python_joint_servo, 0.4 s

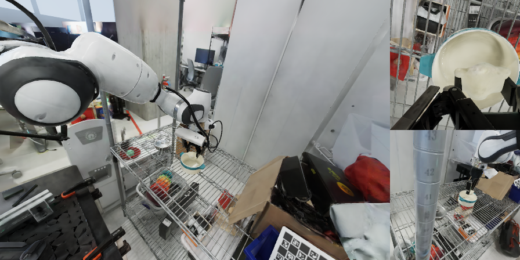R joints -3 63 5 -59 -5 123 -17, 776 2 92, 0 0 -100, -32 95 0, 50. Camera 318 -395 587, 65 58 -49, 71 -69 12
arm.servo_j([-0.054, 1.107, 0.089, -1.036, -0.085, 2.153, -0.298])
arm.gripper.move(0.050)

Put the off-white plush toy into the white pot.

arm.servo_j([-0.051, 1.228, 0.086, -0.936, -0.087, 2.173, -0.303])
arm.gripper.move(0.011)
